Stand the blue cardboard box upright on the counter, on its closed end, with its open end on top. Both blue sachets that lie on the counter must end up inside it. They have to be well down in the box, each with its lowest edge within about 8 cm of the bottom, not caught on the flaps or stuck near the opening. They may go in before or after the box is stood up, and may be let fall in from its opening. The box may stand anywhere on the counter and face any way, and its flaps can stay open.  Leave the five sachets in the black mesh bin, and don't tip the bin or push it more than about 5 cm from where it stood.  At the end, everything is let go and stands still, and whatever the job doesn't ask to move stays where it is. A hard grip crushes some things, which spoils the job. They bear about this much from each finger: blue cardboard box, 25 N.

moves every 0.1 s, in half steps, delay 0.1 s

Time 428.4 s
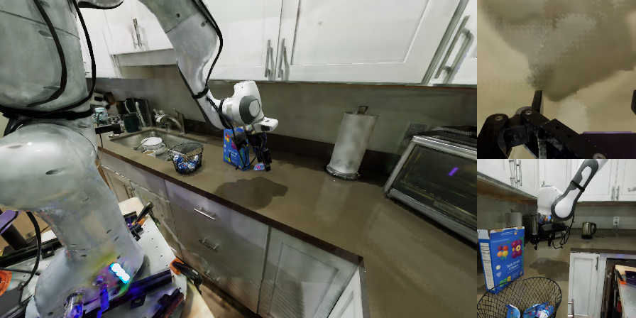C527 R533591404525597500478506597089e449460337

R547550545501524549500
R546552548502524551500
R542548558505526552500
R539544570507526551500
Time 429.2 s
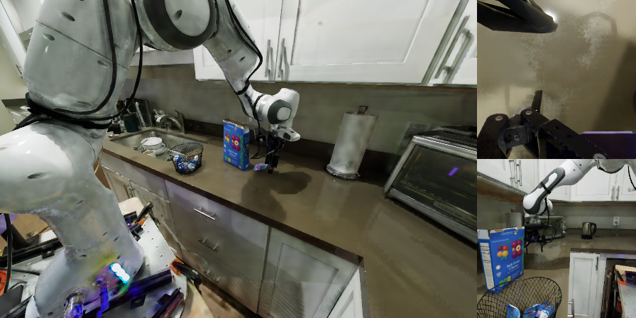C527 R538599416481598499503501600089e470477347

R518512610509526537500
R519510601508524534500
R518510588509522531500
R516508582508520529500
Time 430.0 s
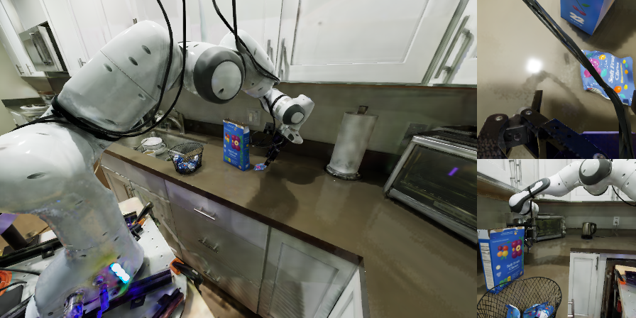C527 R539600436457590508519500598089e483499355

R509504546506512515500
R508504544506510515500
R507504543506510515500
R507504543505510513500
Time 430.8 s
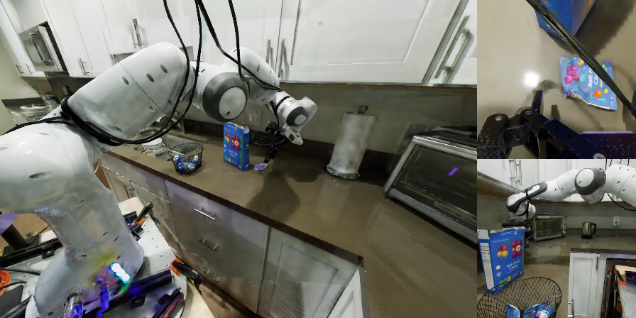C527 R539600442451586512525501597089e485508357

R506502519505506507500
R504502520505506507500
R508500518504504505500
R513498516
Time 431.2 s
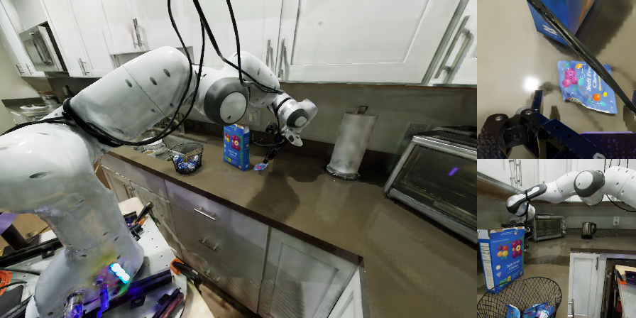C527 R538601443448585513526501597089e486511358

R516490513
R514486507
R510486502
R504492500
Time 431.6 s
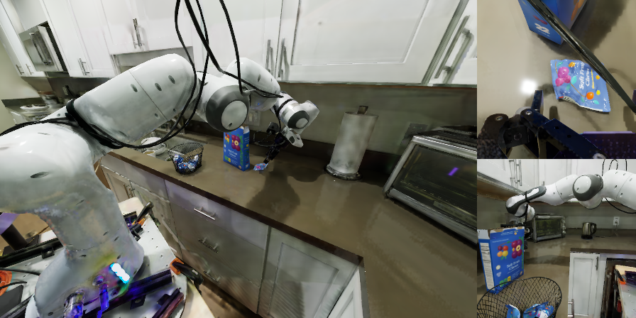C527 R539601445448584515527500596089e486514359

hold
R498502496
R498504496
R498504496
R498502496
R498502496
R498502496
R498502496
R498502496
R498502496
R492514497499496498500
R485526500499492498500
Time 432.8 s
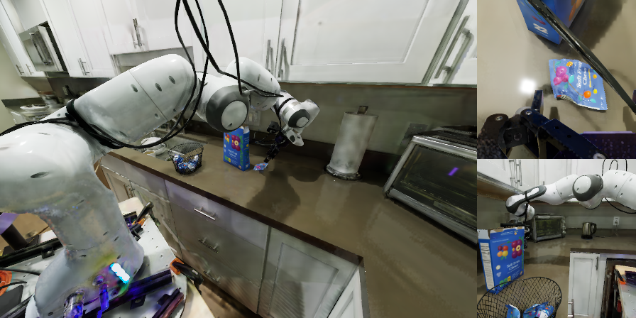C527 R539601445448584515527500596089e486514359

R477540503499490498500
R476546506501486497500
R483546507502486495500
R492544506503488492500
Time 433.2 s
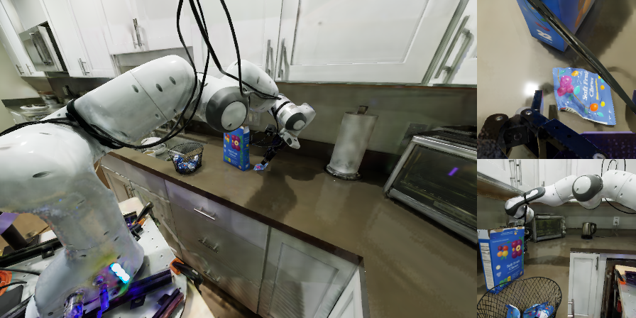C527 R535605445446583512524502597089e486515360

R497538503503490492500
R500532500503492492500
R502526499503492492500
R504522498503492492500
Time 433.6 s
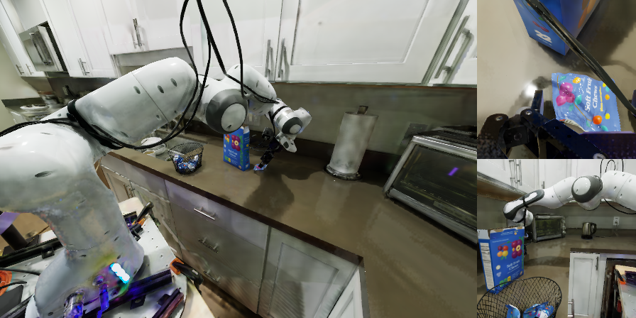C527 R532609446446583511522502597089e485516361

R502522499503492492500
R502522499503492492500
R503522501503492492500
R504516500503494492500
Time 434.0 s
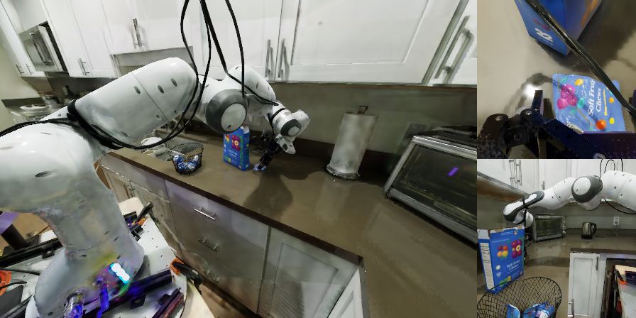C527 R531612446445583511522501598089e485516361

R506512499503494492500
R508508499501494493500
R508506499501494493500
R509506501501494493460
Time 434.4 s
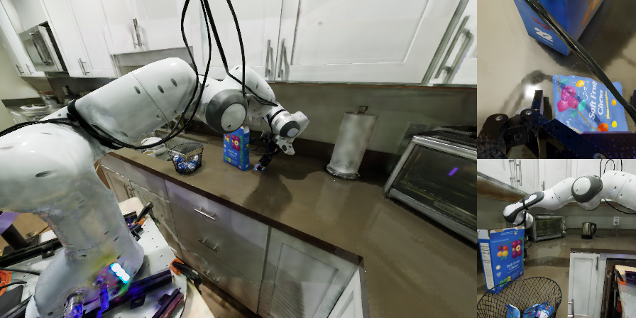C527 R531613446446583511521501598089e485516361

R509506501501494493460
R507504501502494495460
R504502500502496495463
R503502501503498497473
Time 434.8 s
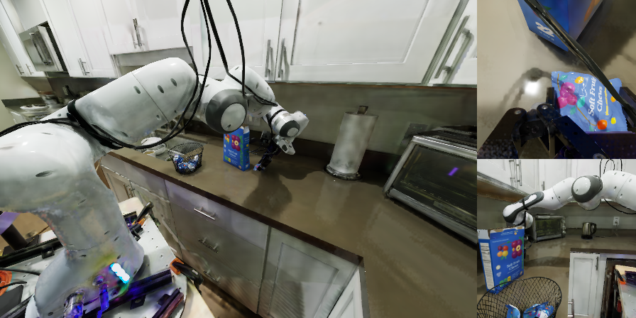C527 R532613446447584510519501598067e485516361

R503502501501498497474
R500502500502500499474
R500502500500500500474
hold
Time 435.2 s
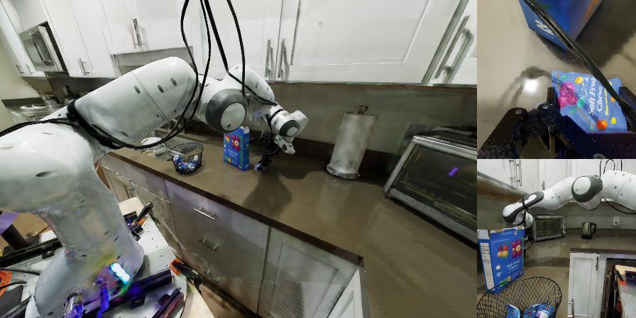C527 R532613446448585510518500598066e485515361

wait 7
R509484490
R516468482501500497490
R527450460502496490490
R529432440504492485490
R520424420507488480490
R509422405507484475490
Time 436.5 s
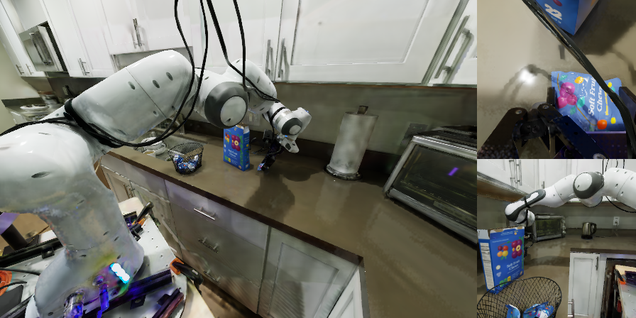C527 R537610443453588511517497598066e485510358

R496432404505484476490
R487438397503482472490
R482444392505482470490
R481450399503484472490
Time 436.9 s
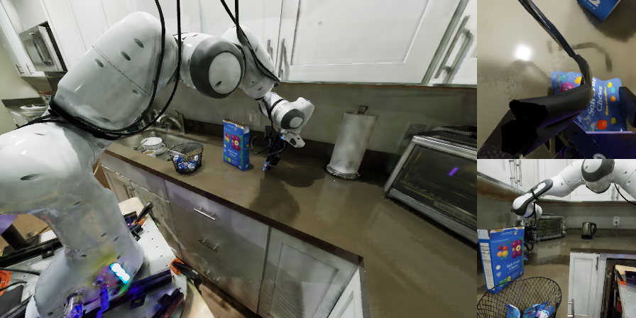C527 R542603432465593512508490599066e481493350

R476448397502482469490
R475446395500480463490
R468446405495480457490
R461448412491480454490
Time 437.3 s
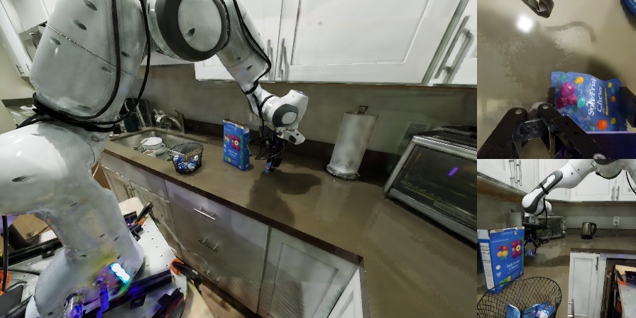C527 R542599420481598512497487599066e473478344

R454448422489480453490
R454450428487482453490
R456452432486484452490
R459452435486486452490
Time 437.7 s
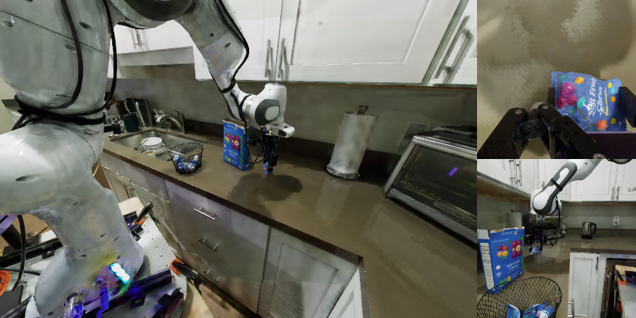C527 R537594412504600506481494598066e460466339

R460448441488488451490
R459444446490492452490
R452428459497496453490
R449412472504498453490
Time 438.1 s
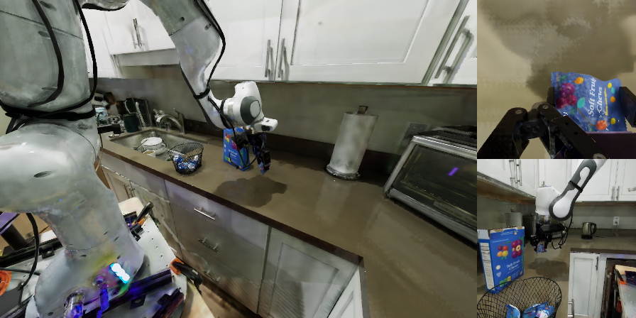C527 R531590406529596502470507595066e448460336

R440388491514502451490
R435370506520506450490
R430358515525508450490
R429350522529508451490
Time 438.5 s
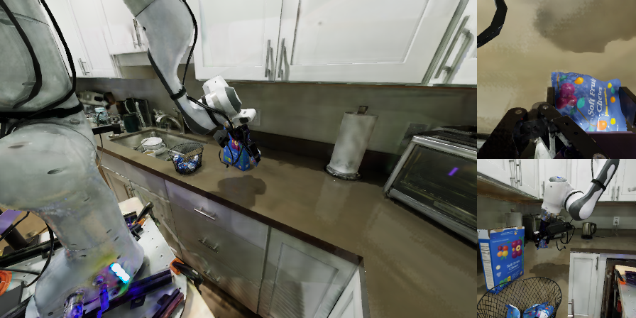C527 R521579407550586509467510594066e435454329

R430346523530510448490
R431344523529512446490
R438344522529512446490
R440344523529510446490
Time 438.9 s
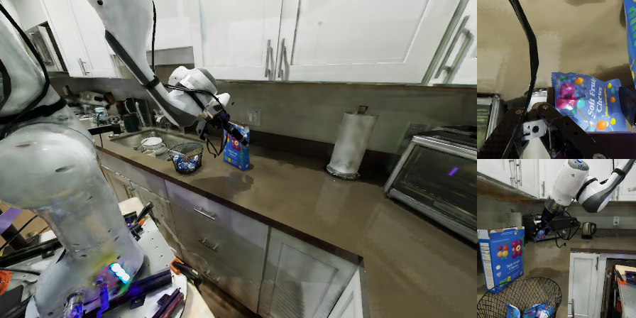C527 R508561414567571520467504594066e418452319

R454358535527502451490
R465372545527496456490
R485400563523486466490
R502424577518478475490
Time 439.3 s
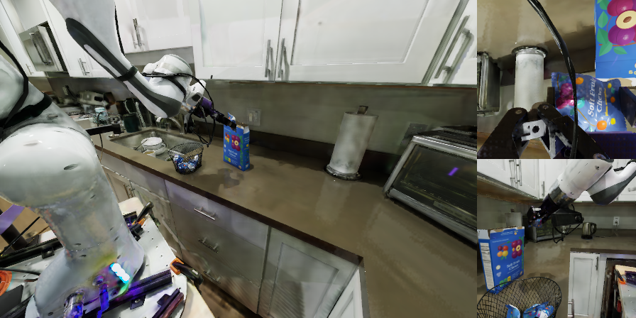C527 R497545421579552531462501593066e407453311

R516444567514482483490
R526456582513480490490
R532466595511478495490
R535472592510480498490
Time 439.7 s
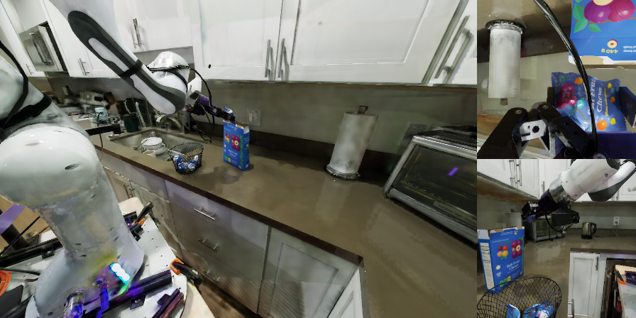C527 R495540429579543544450503587066e407453312

R544478588509484501490
R547480580509490501490
R547478574509492501490
R543478566510494502490
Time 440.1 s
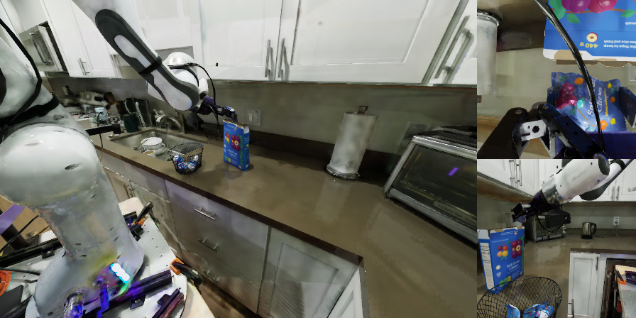C527 R497541438575542552442504581066e414452317

R539474555510498502490
R537474547510500502490
R536472543509502501490
R535472542509502501490
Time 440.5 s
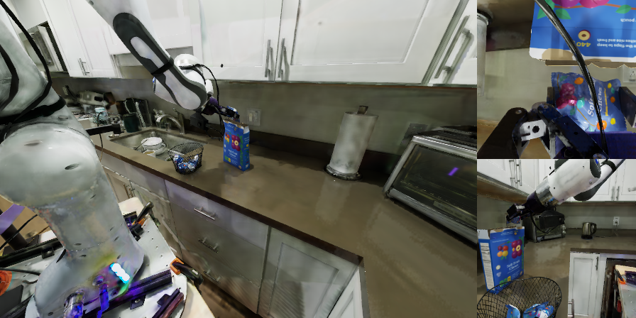C527 R499542443573542554439503579066e418452322

R537472541509504501490
R539472540509504501490
R538472538509504501490
R536470533508504499490
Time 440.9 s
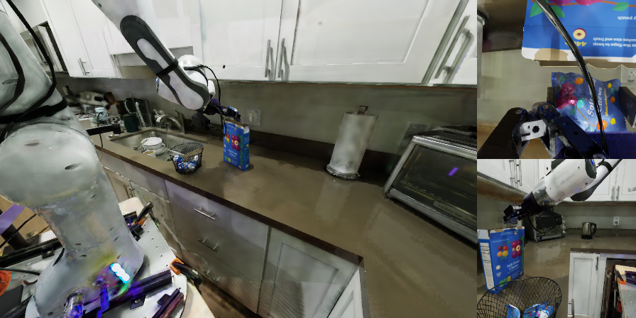C527 R500542446572543554439503579066e420452324

R533470527508504499490
R532468523508504499490
R531466522508504499490
R531466522510504498490
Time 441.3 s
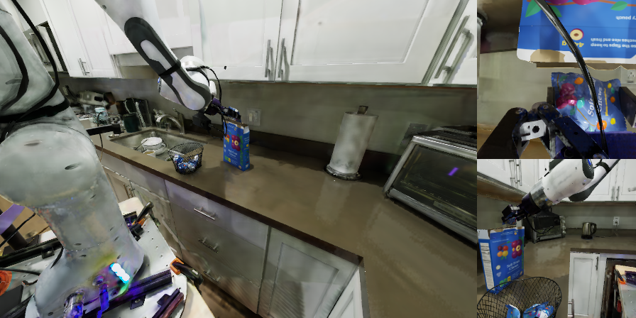C527 R501543447572543555439502579066e422452325

R528470519508504499490
R517484514
R506494508
R500500504
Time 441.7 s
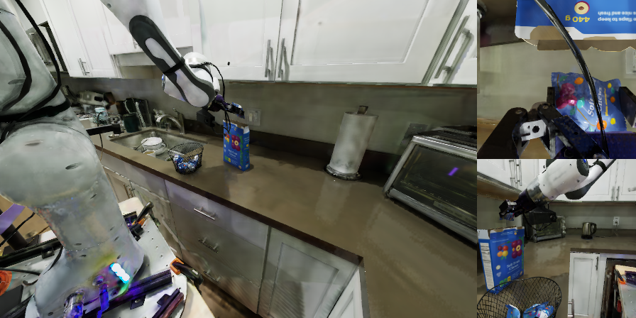C527 R505539449573541555440500580066e423452325

hold
hold
R500498496
R500498496
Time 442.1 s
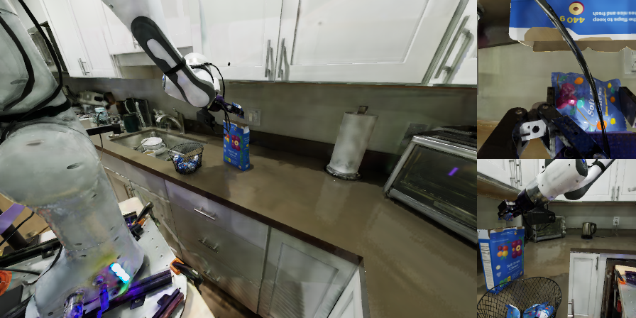C527 R504539450573541555440499580066e423453326

R500498496
R498498496
R498500496
R498500496
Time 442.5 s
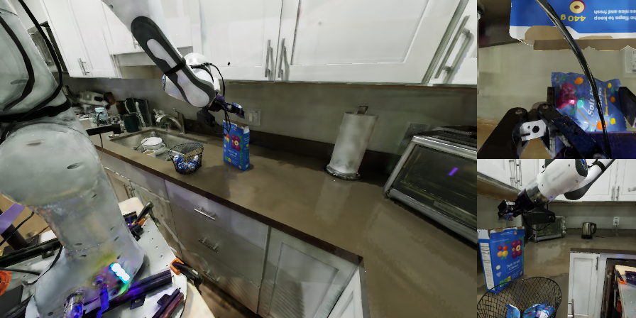C527 R505539450573541555440499580066e423453326

R498500494
R493510494
R491522493
R488532492
R489536494
R491536495
R494532496
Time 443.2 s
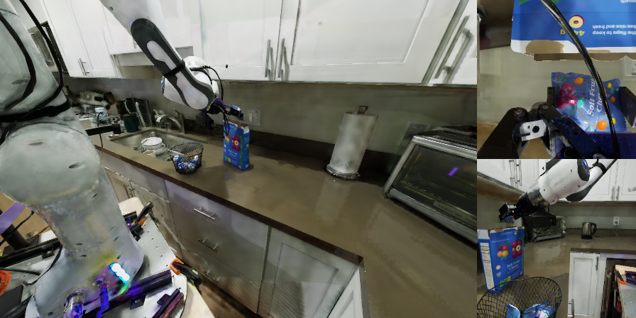C527 R503542449573540555440499580066e424453326

R495524498
R497522499
R498522501
R498524501
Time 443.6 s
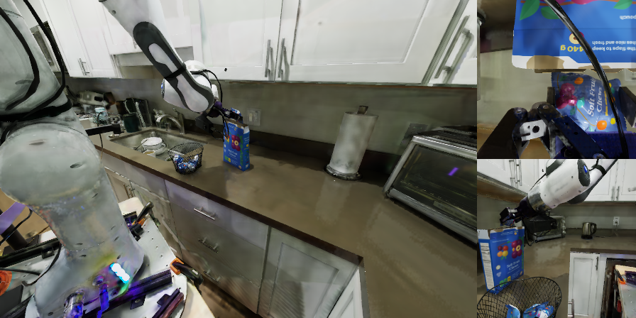C527 R503545449573540555440499580066e425453327

R498526501
R496522500500500500523
R496516500500500500523
R496510500500498500523
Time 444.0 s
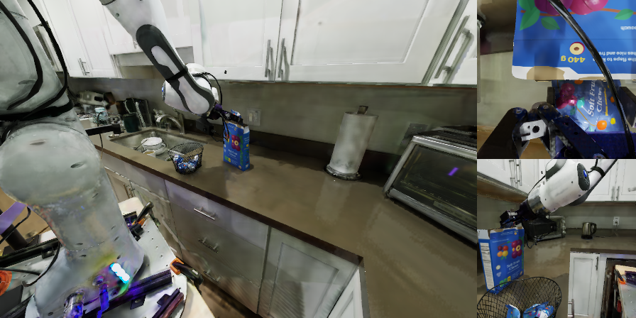C527 R503547449573540555440499580070e425453329

R497506499498498501515
R497506499498500501507
R497506499
R497506499
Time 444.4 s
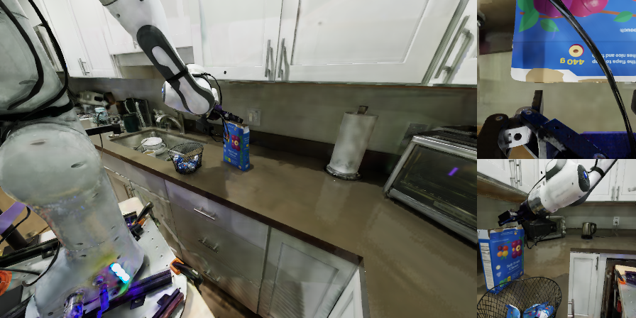C527 R503548449573540555440499580089e426453329

R497506499
hold
hold
hold
